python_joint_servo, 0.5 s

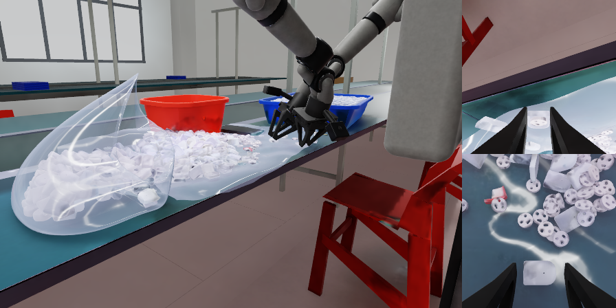R joints -50 60 -89 -99 52 6 -3, 381 -157 21, 40 48 -78, 76 -65 -1, 44. L joints -61 0 -106 -94 -63 1 -57, 280 -156 14, 34 -16 -93, 42 91 -1, 21. Camera -100 601 213, 62 -73 -27, -76 -65 0
right.servo_j([-0.875, 1.044, -1.550, -1.735, 0.906, 0.099, -0.049])
right.gripper.move(0.044)
left.servo_j([-1.065, 0.007, -1.851, -1.637, -1.097, 0.011, -0.996])
left.gripper.move(0.021)

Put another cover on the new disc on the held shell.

right.servo_j([-0.847, 1.028, -1.545, -1.707, 0.893, 0.078, -0.043])
right.gripper.move(0.023)
left.gripper.move(0.014)
